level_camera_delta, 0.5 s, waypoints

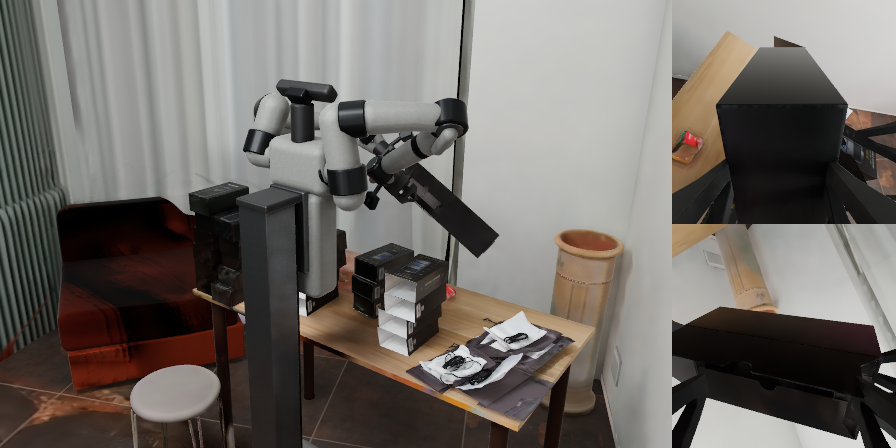R 210 553 1820, 53 58 62, -53 -34 78, 90. L 230 530 1930, 66 51 -56, -33 -47 -82, 52. Camera 969, 0 34 94, 100 0 0

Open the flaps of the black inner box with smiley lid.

R473477479499500501499 L499500501500500500493
